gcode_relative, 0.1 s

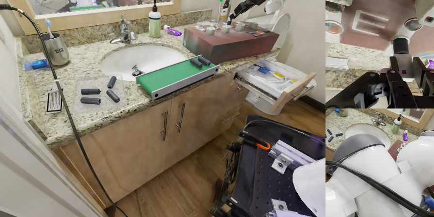R 680 396 138, 23 60 -77, -94 35 0, 23. Camera -309 314 354, 65 30 -70, 45 -89 4

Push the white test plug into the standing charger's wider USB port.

G91 G1 X0.0 Y0.0 Z0.0 A0.0 B0.0 C0.0 S0.4
